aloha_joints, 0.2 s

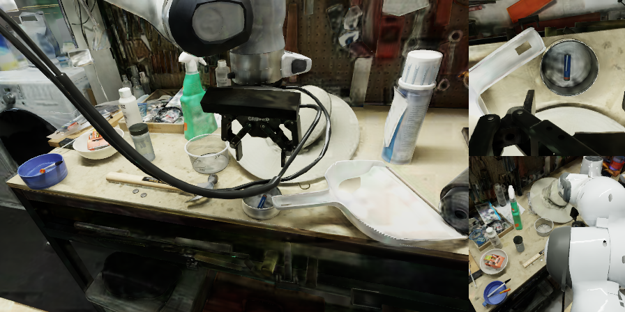R joints -43 24 -8 -96 2 121 -46, 426 -509 115, -3 -2 -100, 10 99 -2, 88. Camera -16 -611 441, 78 28 -56, 28 -96 -8
[-0.742, 0.417, -0.140, -1.682, 0.038, 2.113, -0.802, 1.00]

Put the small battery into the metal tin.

[-0.736, 0.414, -0.144, -1.683, 0.024, 2.106, -0.799, 1.00]
